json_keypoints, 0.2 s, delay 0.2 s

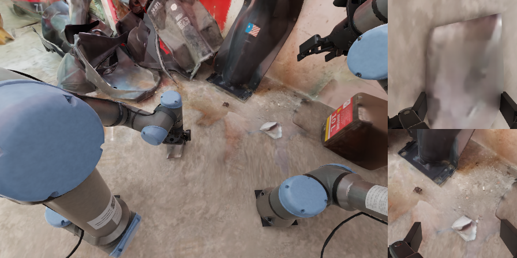R 373 -407 425, 49 1 -87, -1 -100 -2, 88. L 312 55 2, -1 0 -100, 8 100 0, 82. Camera -110 6 749, 56 -5 -83, -4 -100 3
{"right": {"points": [315.1, -408.4, 529.5, 373.8, -353.3, 425.5, 373.0, -460.8, 423.7]}, "left": {"points": [312.6, 55.0, 121.9, 316.0, 106.1, 1.9, 308.0, 4.2, 1.8]}}

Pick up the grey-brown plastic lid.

{"left": {"points": [312.4, 55.1, 133.5, 314.0, 86.3, 13.6, 309.2, 24.3, 13.5]}}
